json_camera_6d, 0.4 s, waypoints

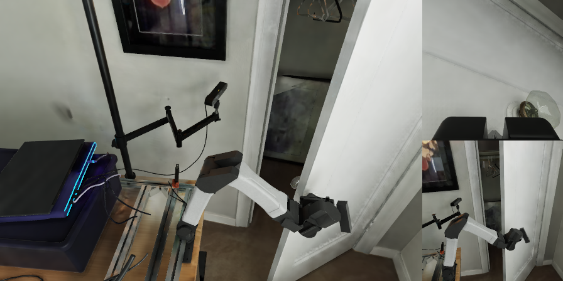R 350 195 903, 58 -34 74, 27 94 22, 0. Camera 892, 0 -78 -62
{"arm": {"position": [0.350, 0.195, 0.903], "rotation": [0.772, -0.074, -0.632, 0.267, 0.939, 0.216], "gripper": 0.000}}

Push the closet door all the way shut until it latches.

{"arm": {"position": [0.332, 0.153, 0.932], "rotation": [0.701, -0.261, -0.664, 0.440, 0.890, 0.115], "gripper": 0.000}}
